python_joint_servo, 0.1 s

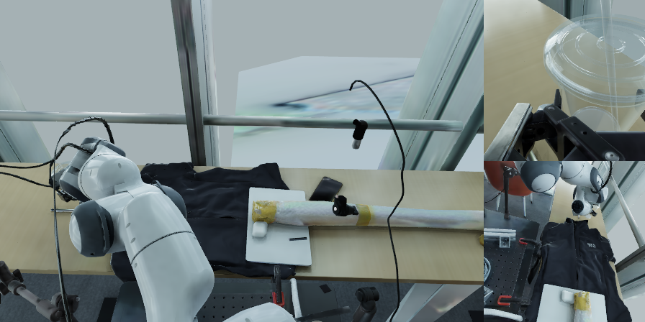R joints 33 78 17 -49 128 169 25, 657 600 63, 51 74 -43, 83 -56 0, 75. Camera -135 -38 978, 71 4 -70, 5 -100 0
arm.servo_j([0.574, 1.370, 0.305, -0.861, 2.238, 2.942, 0.441])
arm.gripper.move(0.075)

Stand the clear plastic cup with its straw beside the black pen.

arm.servo_j([0.572, 1.375, 0.307, -0.855, 2.253, 2.936, 0.437])
arm.gripper.move(0.035)
